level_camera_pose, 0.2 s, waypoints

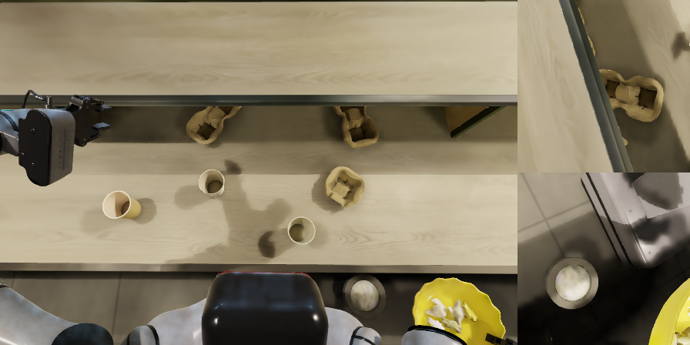R 544 741 -187, -31 93 19, -83 -36 42, 6. L -308 482 258, 22 81 55, -31 59 -75, 32. Camera 858, -1 96 29, 100 1 0
R636685203469593519417464542006 L423621314522581555469559425032

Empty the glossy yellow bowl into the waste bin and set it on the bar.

R640698199475596511409472531000
